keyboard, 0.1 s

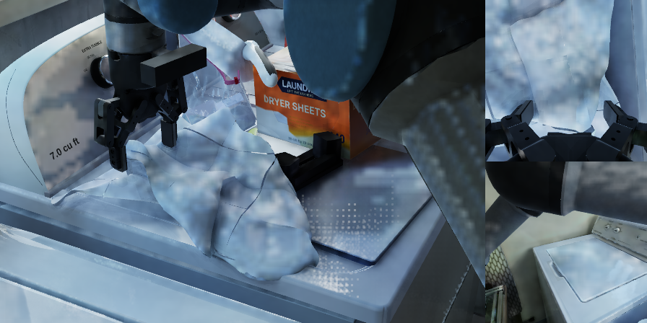R -133 488 923, 1 100 -1, -64 0 -77, 85. Camera 567, 0 48 88, 100 0 0

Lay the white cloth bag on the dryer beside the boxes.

-
